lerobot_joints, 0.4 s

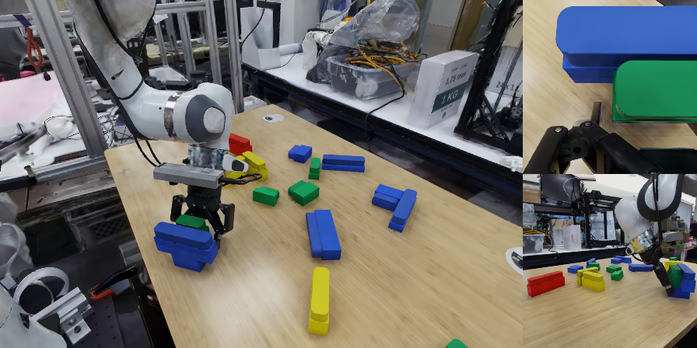R joints 1 19 17 -139 -19 126 -4, 337 76 19, -41 -33 -85, -62 79 0, 80. Camera 224 -390 507, 43 71 -56, 83 -55 -5
{"j1.pos": 1.0, "j2.pos": 18.9, "j3.pos": 17.0, "j4.pos": -138.9, "j5.pos": -19.5, "j6.pos": 126.1, "j7.pos": -4.3, "grip.pos": 91}

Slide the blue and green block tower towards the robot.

{"j1.pos": 0.9, "j2.pos": 17.8, "j3.pos": 17.6, "j4.pos": -137.6, "j5.pos": -18.1, "j6.pos": 123.4, "j7.pos": -5.3, "grip.pos": 100}
